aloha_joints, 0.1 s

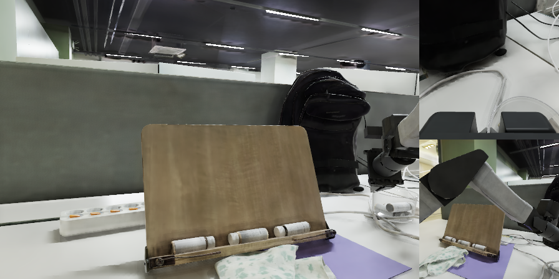R joints -41 141 104 10 -4 -2, 501 -419 75, 72 -53 -46, -59 -81 0, 3. Camera -9 322 281, 91 -41 -10, -40 -91 3
[-0.712, 2.460, 1.812, 0.175, -0.071, -0.039, 0.04]

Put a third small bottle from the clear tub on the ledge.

[-0.702, 2.500, 1.897, 0.121, -0.009, -0.003, 0.01]
